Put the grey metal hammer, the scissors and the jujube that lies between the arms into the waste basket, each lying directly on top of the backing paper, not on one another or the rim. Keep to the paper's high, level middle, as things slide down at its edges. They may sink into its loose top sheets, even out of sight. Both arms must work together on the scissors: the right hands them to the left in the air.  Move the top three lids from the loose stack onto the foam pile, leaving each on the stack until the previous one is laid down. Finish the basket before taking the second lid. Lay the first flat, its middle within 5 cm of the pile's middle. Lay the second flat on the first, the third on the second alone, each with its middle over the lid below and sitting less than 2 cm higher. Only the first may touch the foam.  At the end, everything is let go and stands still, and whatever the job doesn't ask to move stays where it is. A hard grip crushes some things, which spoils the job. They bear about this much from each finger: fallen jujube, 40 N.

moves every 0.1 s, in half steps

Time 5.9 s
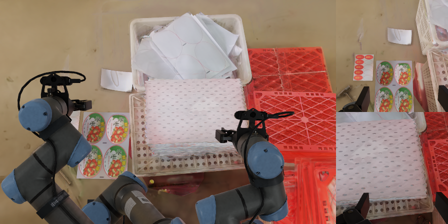C570 R552750324499587549600503497087 L418754350500589545600500500087

L497506505495508505500
L495514507489516510500
R500510490497492496500 L490526514480532517494
R503520477497484490500 L484536517473540522494
R506542457491466481492 L478546517467552523491
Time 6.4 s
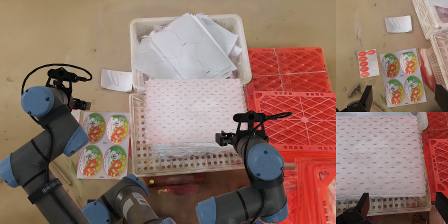C570 R553753321499588547600499504087 L416759352498595532597509479081

R508556444488454475492 L474552514467556523500
R508576430483438470489 L469560507466564519494
R509586424483430468500 L464566501466568517500
R509596426481424468492 L454578493465576511494
R510596430481424470495 L449584485467580509500
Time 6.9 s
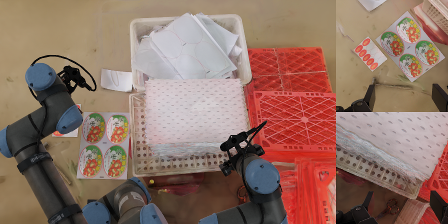C570 R555771306499594535582480553073 L408775352496600507571508430073

R511600438482422472492 L439598473470586502494
R511600440482420474500 L434604465472586500500
R512602448481420479493 L424612453477588495494
R511602452479420481500 L421614445481586493500
R512604460479420483500 L417614434488584488500
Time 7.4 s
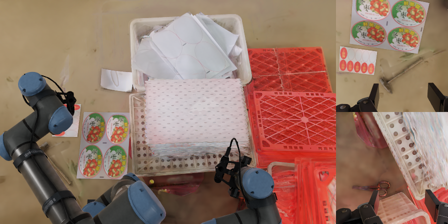C570 R557794293500598520530481594064 L392799343497600491509491401066

R511604464480418485500 L419612431490580487500
R512606470480418489500 L418608427496574486500
R510606474480420491500 L418608425498570486500
R509596482483428494500 L417604421504566485500
R508582489485438496500 L419604419506564485500
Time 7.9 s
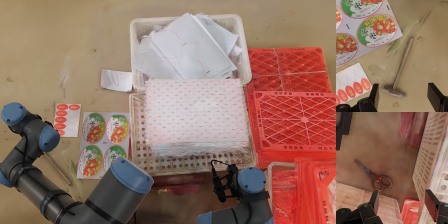C570 R560817287500600505468495595064 L373824325502599490452492412065

R507558493488456500500 L428590426508554487500
R503542495492470499500 L437582433508546489500
R502520498496486501500 L454556452507532493500
R500510500 L468542464505524495500
L485518484502510500500
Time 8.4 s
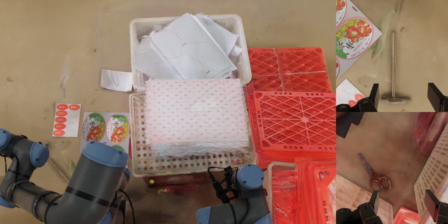C570 R561824286500600500452500588064 L362839313506600494428500430065

L493508493
hold
hold
hold
R506514499500496500491 L495512507
R512530498502492500491 L492526511
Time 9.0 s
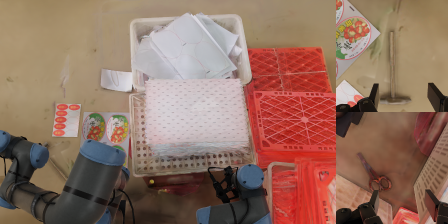C570 R561825286500600500451500587064 L361839313506600494428500430065

R524562496502484500483 L485556522502500502500
R532582495502478500491 L482576529504500501500
R542608496502470498484 L476602540505500503495
R546620497502466498491 L470614545505500503495
R549628501502466498483 L471624547505500505494
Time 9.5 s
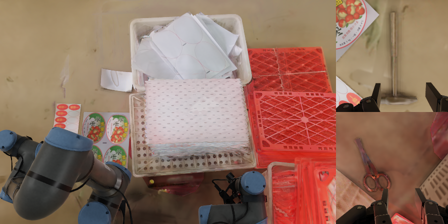C570 R569847286501600502434499575038 L355860321503600497428500430061

R549626503502468498491 L471624547505500503500
R546624507502468498490 L472608541505500503500
R546624507500468498500 L475592536505500503500
R540612510498470498500 L483564525
R536600511498474498500 L489546520
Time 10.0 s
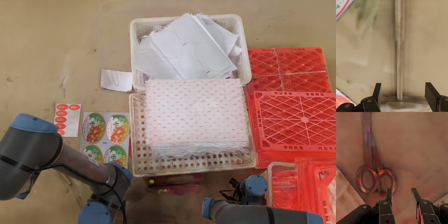C570 R579875288501600503417499556028 L350881329500600500428500430059

R526570512500482498500 L493520509
R519552507500488498500 L497508505
R509522505
R505510503
hold
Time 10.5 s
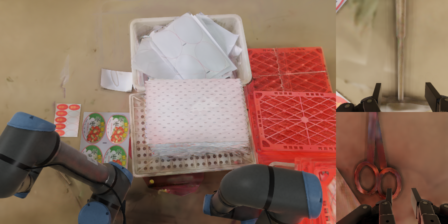C570 R582883289502600503413500550028 L349883330500600500428500430059

hold
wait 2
R502518502 L500518500500500500479
R505536503500502500500 L498534500500500500479
R505556503 L498550500500500500475
R503560504 L498554500500500500492
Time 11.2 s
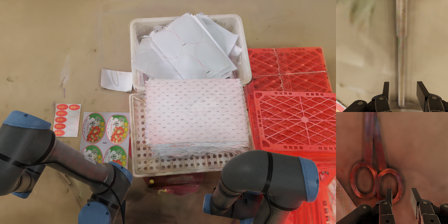C570 R583890290502600503414500551028 L349889330500600500428500430036

R500550502 L500544500500500500495
R500534502 L500532500
R500514502 L500514500
R500506500 L502508500
hold
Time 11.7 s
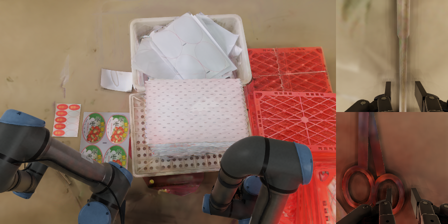C570 R583896290502600503414500551028 L349894330500600500428500430034

hold
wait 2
R500500500500502500487 L502502500500500500482
R500500500500502500487 L500502500500500500482
R500500500500500500479 L500500500500500500474
R500500500500500500491 L500500500500500500489
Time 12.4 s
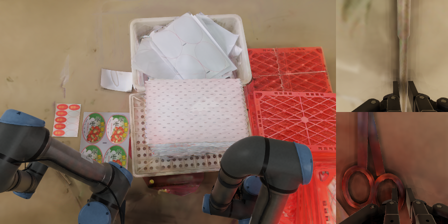C570 R583896290502600503414500551012 L349895330500600500428500430014

R500500500500500500485 L500500500500500500485
R500500500500502500490 L500500500500500500488
R500500500500500500490 L500500500500500500488
R500500500500500500490 L500500500500500500488
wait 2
R496484499 L500484502
R490468500 L503468504
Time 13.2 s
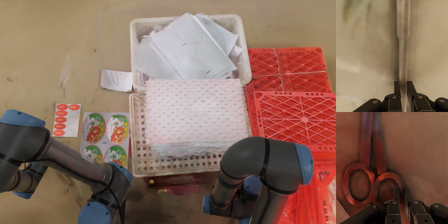C570 R583894290502600503414500551010 L349893330500600500428500430012

R482432501502494502490 L515436518500494500490
R476412502503488504490 L525420529500490500490
R469384499505478505490 L544398552500482500490
R465374499507472505490 L554390565500478500490
R463360497509464507490 L567388581500474500490
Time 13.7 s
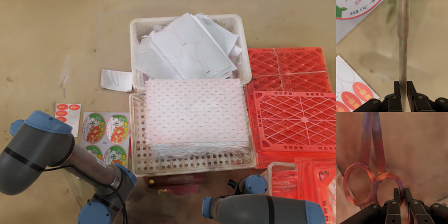C570 R576872289498600505408496539010 L358873340501600500437500422012

R463358497511458508490 L567392585500474500490
R463352495513450508490 L574398588500472498490
R461348496515446508490 L574398590500472498490
R464346499515452506490 L576402590500470498490
R466344503513460506490 L578404591500470500490
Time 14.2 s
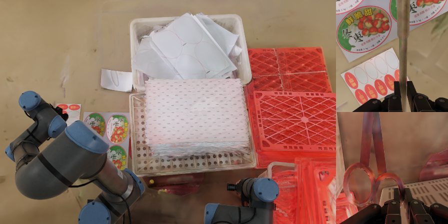C570 R569841288489599512401489504010 L373853358502600499453500412012

R472346512509480505490 L582406591500470500490
R474344518505492505490 L584408590500472500490
R478346530496514503490 L588412590500474500490
R483346535492526501490 L590414590500474500490
R488350544488548498490 L596418589500474498490
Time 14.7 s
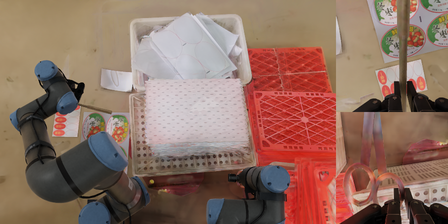C570 R563803293487598512401486506010 L395830380503600499476500403012

R493352550486560498490 L598420588500472498490
R495358559483576494490 L606430587500474498490
R498364565481582493490 L610434585500476500490
R495378586482588491490 L617442577500480500490
R489390603484590490490 L622446573500482500490
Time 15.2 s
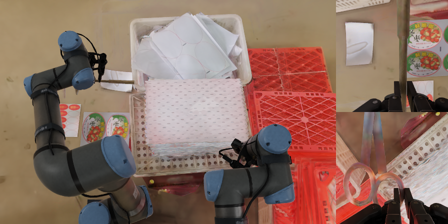C570 R562772309497600503423496564010 L420815399504600500495500400012

R480416624491584491490 L629456566500486500490
R476432633493578493490 L635462563500490500490
R471460644497568494490 L640470554498494502490
R468472648497564494490 L643474549
R464492651499554496490 L645480539
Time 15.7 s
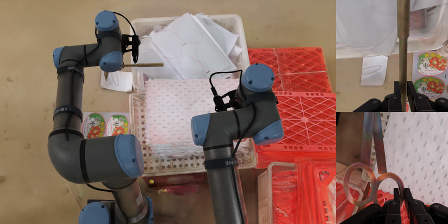C570 R555760340503600499471502596010 L451807412503600499502499400012

R464500651502548498490 L645486537
R466510635504538499490 L648494532500502502490
R469512620504532499490 L648498530501504504490
R476512584502520500490 L648512528501504504490
R483510563502514500490 L646524529500504502490
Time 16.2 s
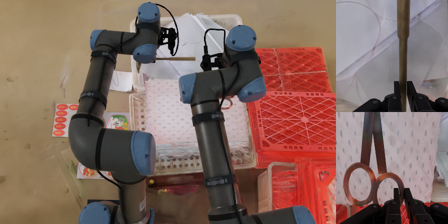C570 R549763366503600499496501600010 L482806419501600499500499400012

R492504527 L623548524
R496500515 L600560519500504502490
R500498500 L556562512
L532552509
L509536503
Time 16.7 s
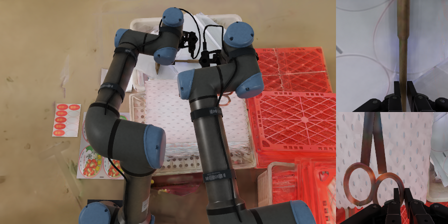C570 R548763369503600500499500600010 L502819423500600500498500400012

L506530501
L500516500
L500508500
hold
hold
hold
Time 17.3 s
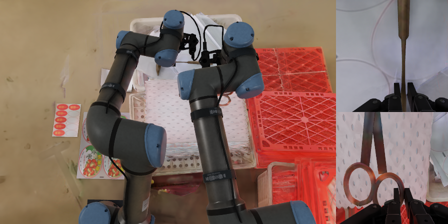C570 R548763369503600500499500600010 L503822423500600500498500400012

L500500500500500500528
L500500500500500500528
L500500500500500500528
L500500500500500500517
L500482500500500500505
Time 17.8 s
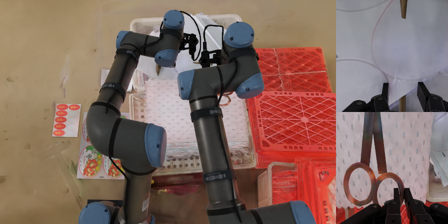C570 R548763369503600500499500600010 L503822423500600500498500400040

L500466500
L499426496499500496500
L499402492501500492500
L497372478499500480500
L495362466498500472500
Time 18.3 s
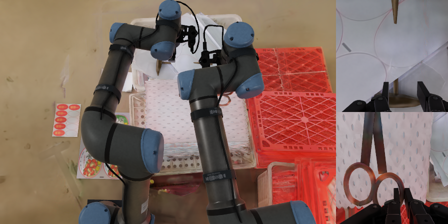C570 R548763369503600500499500600010 L503806421505600499498499400040

L494356446496500460500
L494362434497500452500
L491376412498502450500
L491386400498502450500
L491402384499502454500
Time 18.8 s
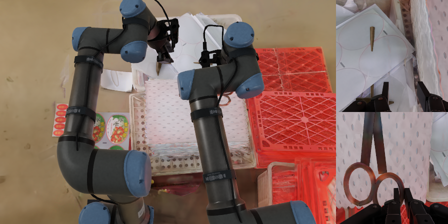C570 R548763369503600500499500600010 L501774402543590497496498400040

L490410380499502454500
L487418373499502454500
L483418373499502454500
L486430379499502456500
L493440386500502458500
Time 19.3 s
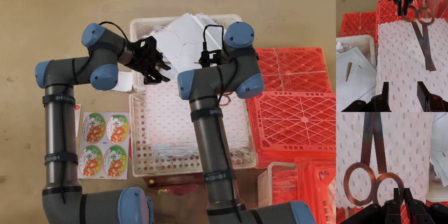C570 R548763369503600500499500600010 L498756374572569495494499400040

L517472410501500465500
L536494432500500474500
L543516463500500488500
L540518482
L521514495
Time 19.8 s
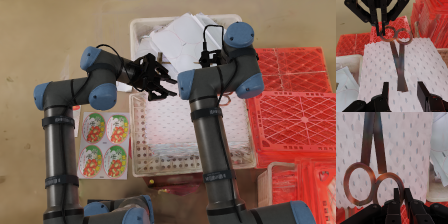C570 R548763369503600500499500600010 L505756362581558495494500400040

L510504499
hold
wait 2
L514510500
L528520500500498498500
L546534499500496498494
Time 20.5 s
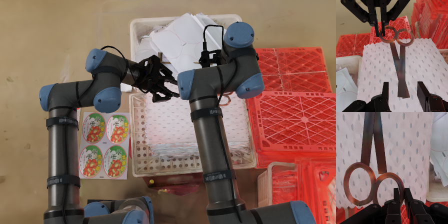C570 R548763369503600500499500600010 L509758362582558495494500400040

L552538498500496500494
L544532497500498500494
L532524497
L514512500500500500486
L508506499500500500486
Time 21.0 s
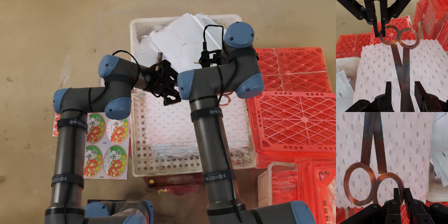C570 R548763369503600500499500600010 L517764362582558497496500400026

L500502500500500500467
L500500500500500500480
L500502500500500500481
L500500500500500500486
L500500500500500500486
L500500500500500500486
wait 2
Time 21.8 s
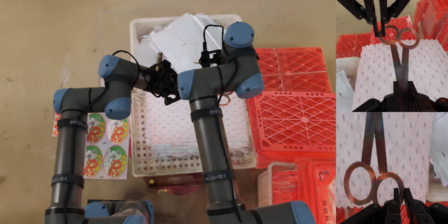C570 R548763369503600500499500600010 L517764362582557497496500400014

R500500500500500500521
R500500500500500500521
R500500500500500500521
R500500502500500500512
R504482501
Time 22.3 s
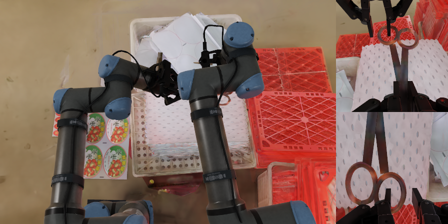C570 R548763369503600500499500600031 L517764362582558497496500400014

R506462501
R528446498498510500500
R546444495498518500500
R581476490496534501500 L498500516
R603510485496544501500 L497502533498498498490
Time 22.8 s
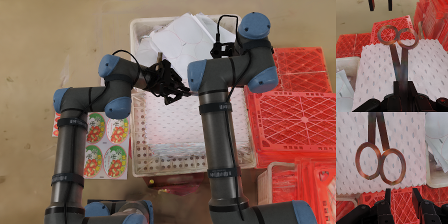C570 R555753368503600499508501600031 L517764362582557497496500400014

R623556482494554499500 L492504568494494499490
R627576481494556499500 L489508591492492499490
R627594481493556497510 L486516619492490499490
R627594481495556497510 L485526632494490499490
R625596481495556497516 L483538640496488499490
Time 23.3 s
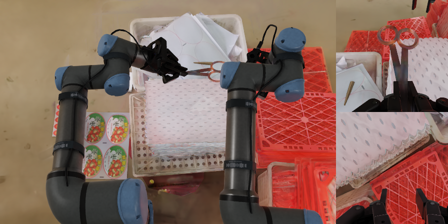C570 R583769364502600493549505587041 L514767384582557498502495400014

R627594481493556497507 L482546638498488498490
R627594481493558497514 L480556635500490500490
R627592481493558495508 L481562630500492500490
R629592481493560493514 L481574626502492502490
R631590480493560493507 L480580622504492501490
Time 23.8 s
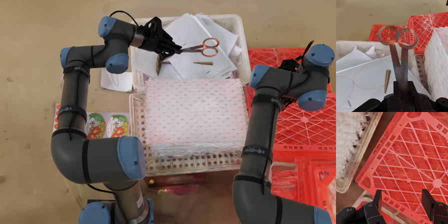C570 R615792359501599487585506552059 L510782417582557505510495401014

R631592480493562491510 L481588616507492503490
R629590481493562491500 L480592612507494503490
R620600480493558491500 L483606600504494501490
R614606479495552493500 L483612591504496501490
R586610479497540492500 L488612569
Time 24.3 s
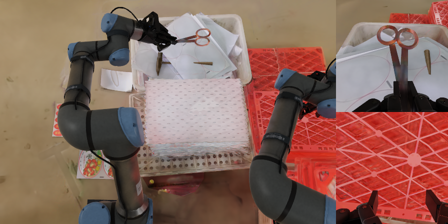C570 R642814354500598481600502509066 L506805440581557511514499401014

R563606478497530494500 L492604552502498502490
R532582483497516496500 L494582527
R518562485498508498500 L496564517
R505532493 L499540506
R503516495 L498532502
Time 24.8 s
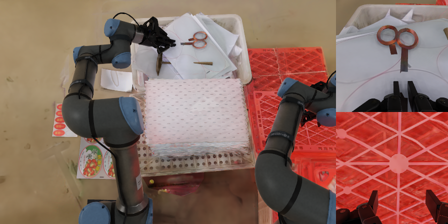C570 R648829351500598480600499499066 L505821445581558512515500401014

R504504499 L498514500
L498508500
hold
hold
hold
hold
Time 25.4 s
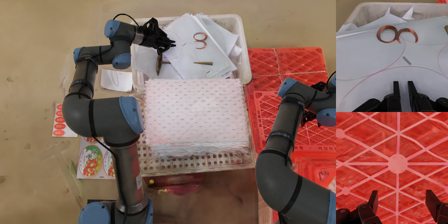C570 R648829351500598480600499499066 L505822445581558512515500401014

R495516497 L500500500502498500522
R491532491500502500500 L500500500502500500522
R490538489 L500500500500500500522
R493532491 L500496500500500500512
R497518496 L494484499
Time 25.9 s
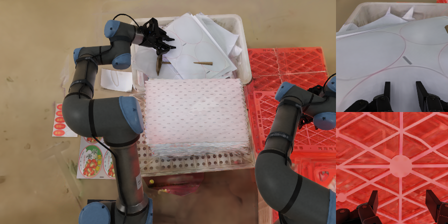C570 R647835349500598480600499497066 L505822445581558513515500401036

R497510496 L488470498
L475434496
L467412495
L461398494
L461402496
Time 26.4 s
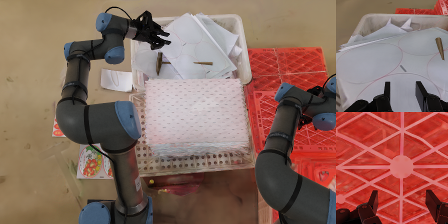C570 R647836349500598480600499498066 L499806444581558513516500401036

L471424496
L480444499
L492474499
L496486501
hold
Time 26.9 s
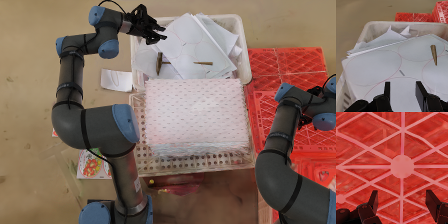C570 R647836349500598480600499498066 L495798444581558513516500401036

hold
R500498502500502500476
R500498502500502500476
R500498500500502500477
R500502500500500500492
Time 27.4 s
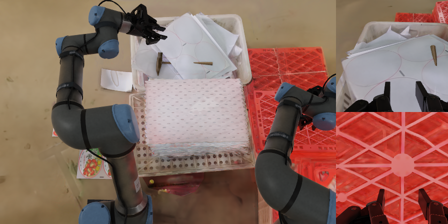C570 R647835349500598480600499497048 L495797444581558513516500401036

R500502500500500500494
R500502500500500500494
R500486502500500500460 L485502492500500502506
R501472504500500500460 L469504482501502504506
R501442506500500500460 L438510465499502508512
